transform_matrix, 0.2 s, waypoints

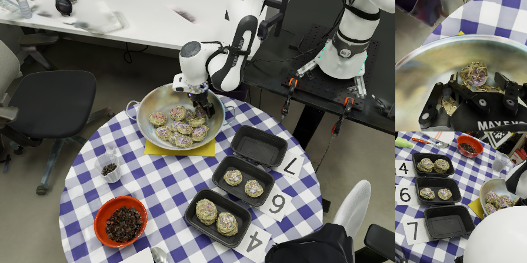R 330 -417 29, -13 7 -99, 39 92 2, 84. Camera 1042 -60 958, -53 -28 -80, -47 88 0
matrix: -0.912 0.388 -0.128 0.330 0.382 0.921 0.071 -0.417 0.146 0.016 -0.989 0.029; gripper: 0.084

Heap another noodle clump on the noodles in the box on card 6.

matrix: -0.909 0.389 -0.148 0.331 0.385 0.921 0.060 -0.424 0.159 -0.002 -0.987 0.019
